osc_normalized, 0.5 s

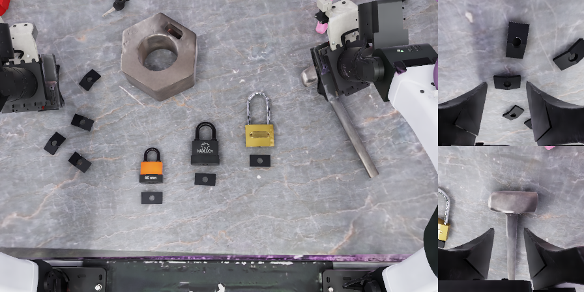R 395 -225 58, 33 24 -91, 44 -89 -8, 48. L 360 348 23, 31 3 -95, 11 -99 0, 60. Camera 142 -6 851, 15 0 -99, 1 -100 0

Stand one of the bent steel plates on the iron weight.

[0.000, 0.000, 0.000, 0.000, 0.000, 0.000, -0.09, -0.004, 0.002, -0.008, 0.002, 0.003, 0.002, -0.36]
